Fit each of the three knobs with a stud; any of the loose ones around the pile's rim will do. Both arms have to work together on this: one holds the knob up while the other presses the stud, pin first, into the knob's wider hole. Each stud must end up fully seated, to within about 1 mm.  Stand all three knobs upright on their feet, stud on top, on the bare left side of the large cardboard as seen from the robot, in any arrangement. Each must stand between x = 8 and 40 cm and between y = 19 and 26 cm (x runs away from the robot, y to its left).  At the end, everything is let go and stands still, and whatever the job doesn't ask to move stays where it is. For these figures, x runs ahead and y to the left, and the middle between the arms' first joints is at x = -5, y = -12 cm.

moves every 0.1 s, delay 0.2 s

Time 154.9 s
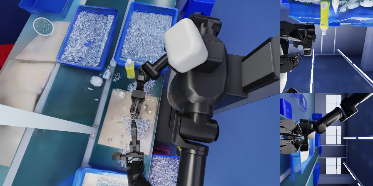C572 R487705279479489403402500521002e567701396 L487705279494476597495403476028e526650190

L500500500500500500472
L500500500500500500472
L500499500500500500481
L500499500500500500488
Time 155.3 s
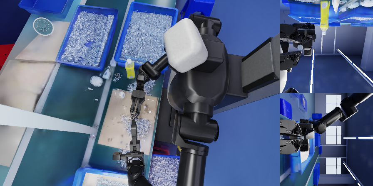C572 R487705279479489403402500521002e567701396 L487705279494476597495403476013e527650190

L500500500500500500488
L500500500500500500488
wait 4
R500500500500500500526
R500500500500500500526
R500500500500500500521
R501500500500500500508
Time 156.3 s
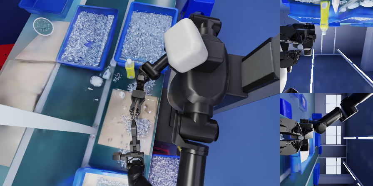C572 R487705279478489403402500522020e567701396 L487705279494476597495403476013e526650190

hold
hold
hold
hold
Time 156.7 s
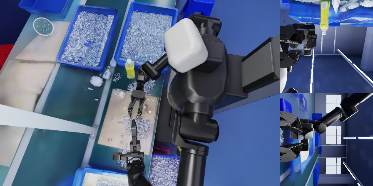C572 R487704279479489403402500521027e568701397 L487705279494476597495403476013e527650190

R503502505501501500500
R505505510502502499500
R509513514503505498500
R512519515504508498500
R517526513506509497500
R518528512506510496500
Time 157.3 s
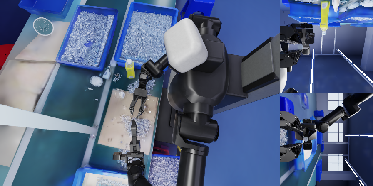C572 R491709283472494404404501528027e573700400 L487705279494476597495403476013e527650190

R515522509505508496500
R516523509505507497500
R517526510505509497500
R518528509505509496500e530493499
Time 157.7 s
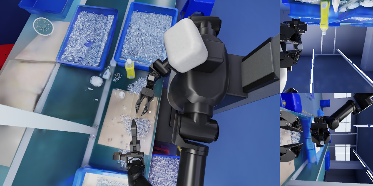C572 R496719287459503409409502541027e585697404 L487705279494476597495403476013e526650190

R520527508505508496500e530493497
R517527511506510496500
R516526511505509496500
R517527510505509496500
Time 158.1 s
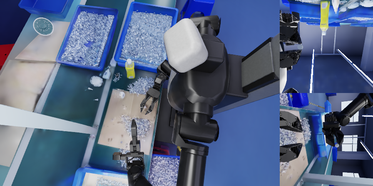C572 R504731291448512416415502553027e595694403 L487705279494476597495403476013e526650190

R516528511506510497500
R517527509506508497500
R512517505503504497500
R509514504502504498500
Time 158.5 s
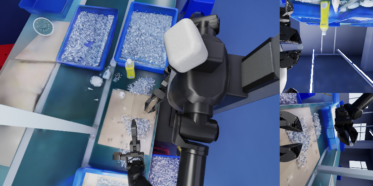C572 R509741295438521424423501564027e602691402 L487705279494476597495403476013e526650190

R507514505503505498500
R509515504503504498500
R507511503502503499500
R506510503502503498500
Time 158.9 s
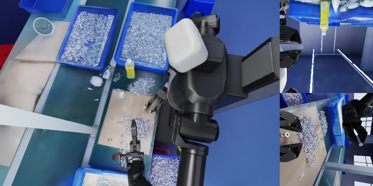C572 R513746297434525429427500568027e605690401 L487705279494476597495403476013e526650190

R505507502501502498500
R504505501501502499500
R503505502e506499494
R504507501501502499500
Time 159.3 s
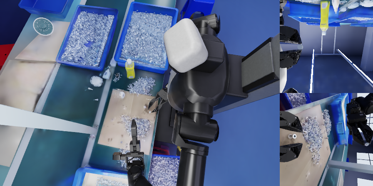C572 R514748298432527432429500571027e608689400 L487705279494476597495403476013e526650190

R502507503502503499500
R501505503
R500503502
R499502502
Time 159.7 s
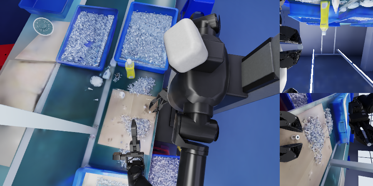C572 R516750298431529434431500572027e609689399 L487705279494476597495403476013e526650190

R499502501
R499501501
hold
hold
hold
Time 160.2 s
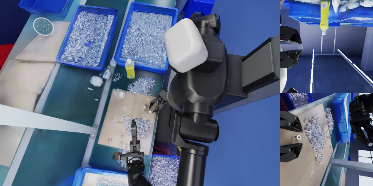C572 R516751299431529434431500572027e609689398 L487705279494476597495403476013e526650190

hold
R499506498
R498510496
R498510496
R499508496
R500507497
R500507497
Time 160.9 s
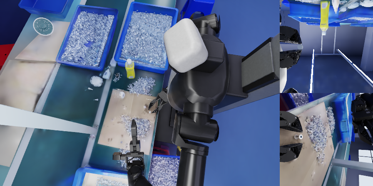C572 R515754298430529434431500573027e608691396 L487705279494476597495403476013e526650190

R500504497
R500504498
R501505498
R501506498
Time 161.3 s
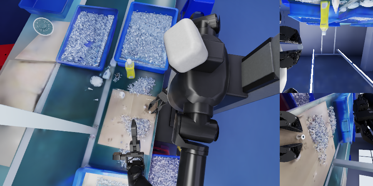C572 R514756297430529434431500573027e607692395 L487705279494476597495403476013e526650190

R501505498
R501503499
R502503499
R502503499
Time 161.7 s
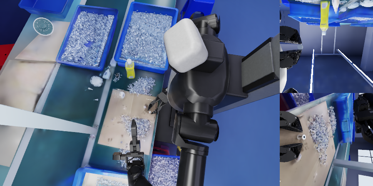C572 R514757297430528434431500573027e607692394 L487705279494476597495403476013e526650190

R502503499
R502503500
R502503500
R501503500
R501503500
R501503500
R502503501
R502503501
R501503501
R501503501
R501501501 L500503499496504506490
R501499501 L500506499492508512490
R501501501 L497506499491508514490
R501502501 L497506498491508514490
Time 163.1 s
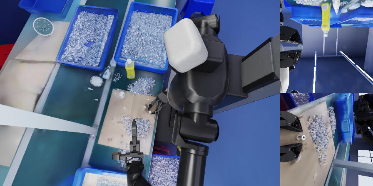C572 R514757296431529434431500572027e606693394 L488706279501481598502402481013e526650190

R501502501 L498507498491509514490
R501502501 L497506499491509514490
R501502501500500500473 L498506500492509514490
R501502501500500500473 L498505499492509514490
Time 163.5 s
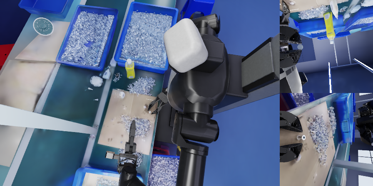C572 R514757296431528434431500572027e606693394 L487710278516496599520402493013e524648190

R501502500500500499482 L498506499491509514490
R501502500500500499490 L498506499491509515490
R501502500501500500490 L498505499491509515490
R501502500501500500490 L498505499491509514490
